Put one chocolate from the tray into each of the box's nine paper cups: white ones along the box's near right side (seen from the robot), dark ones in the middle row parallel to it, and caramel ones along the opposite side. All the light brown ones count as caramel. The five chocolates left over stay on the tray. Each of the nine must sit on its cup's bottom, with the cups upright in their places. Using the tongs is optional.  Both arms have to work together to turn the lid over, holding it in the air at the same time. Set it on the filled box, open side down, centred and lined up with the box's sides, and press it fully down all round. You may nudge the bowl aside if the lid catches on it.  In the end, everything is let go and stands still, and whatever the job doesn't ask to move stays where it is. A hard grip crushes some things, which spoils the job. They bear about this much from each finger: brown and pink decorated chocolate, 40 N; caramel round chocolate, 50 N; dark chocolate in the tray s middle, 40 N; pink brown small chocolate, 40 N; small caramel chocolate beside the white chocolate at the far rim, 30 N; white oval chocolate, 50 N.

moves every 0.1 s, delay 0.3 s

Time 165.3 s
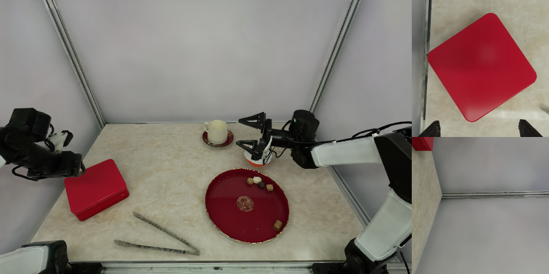C540 R521604376402495520505400498090 L391618346492590543599503510070

hold
L499509505495499500500
L500517510491500500500
L500532520484500499500
L500542528479500499500
L500549532477501499500
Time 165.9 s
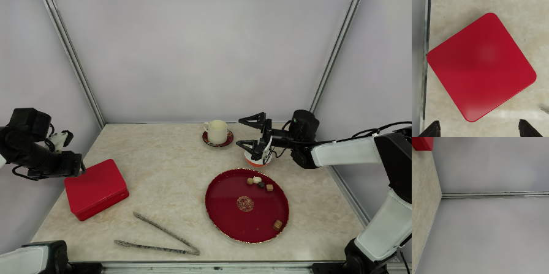C540 R521604376402495520505400498090 L391619346493591542599503510070

L500549532478501499500
L500543523485500499500
L501537514490500500500
L501527505496500500500
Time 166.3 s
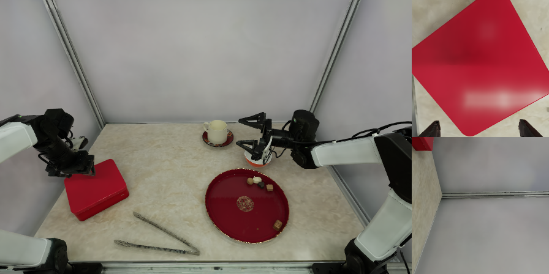C540 R521604376402495520505400498090 L390633355495598518600504509070

L502522500
L502521495
L502523491496500500500
L502524488495500500500
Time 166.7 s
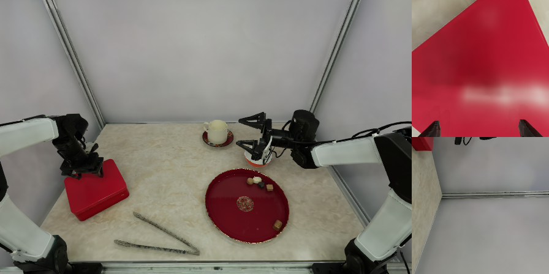C540 R521604376402495520505400498090 L389643362496600509600504509070

L502524488495500500500
L503524486495500500500
L503523486495500500500
L503519486496501500500
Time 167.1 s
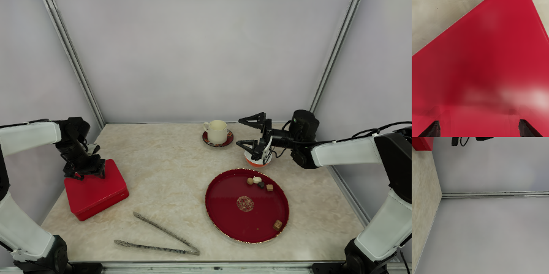C540 R521604376402495520505400498090 L389647363496599510600504509070

L502520486496500500500
L502520486495500500500
L503520486495500500500
L503520486494501500500
